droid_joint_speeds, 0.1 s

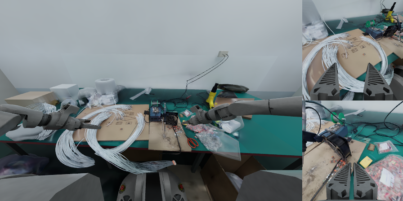R joints 53 -78 -153 -111 90 -19 -2, 430 -279 64, 56 32 -76, 45 -89 -5, 9. L joints 96 54 -43 -119 -25 59 -57, 333 419 144, 61 -36 -71, -50 -87 0, 119. Base. Camera -129 24 586, 88 -2 -47, -2 -100 1

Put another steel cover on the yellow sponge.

[0.05, 0.01, 0.01, -0.55, 0.50, -0.07, -0.90, 0.93, 0.00, 0.00, 0.00, 0.00, 0.00, 0.00, 0.00, 0.01, 0.000, 0.000, 0.00]
